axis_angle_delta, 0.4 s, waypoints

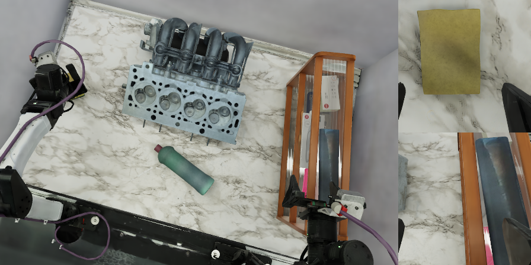R 295 -359 374, 94 9 -32, 10 -99 1, 87. L 419 425 88, 54 42 -73, 60 -80 -2, 87. Camera 249 -94 1072, 13 4 -99, 25 -97 0

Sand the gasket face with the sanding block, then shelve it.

right position: 2.8 -2.9 1.0; rotation: 0.05 -0.39 0.92 4.6
left rotation: -0.69 -0.72 0.09 0.3
